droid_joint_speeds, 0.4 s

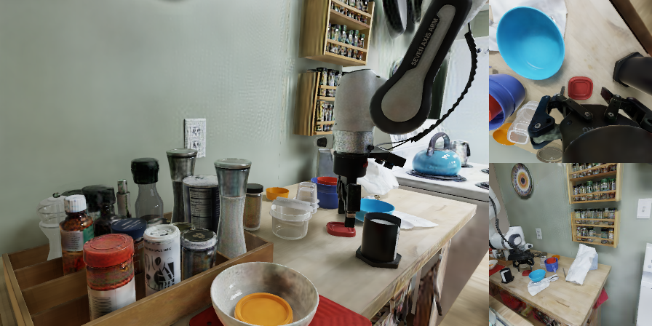R joints 8 6 12 -154 -3 160 -18, 381 143 30, -2 0 -100, -64 77 1, 88. Camera 42 780 292, 73 -66 -19, -66 -75 3

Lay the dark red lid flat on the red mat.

[0.02, 0.07, -0.04, 0.01, -0.06, 0.06, 0.05, 0.00]
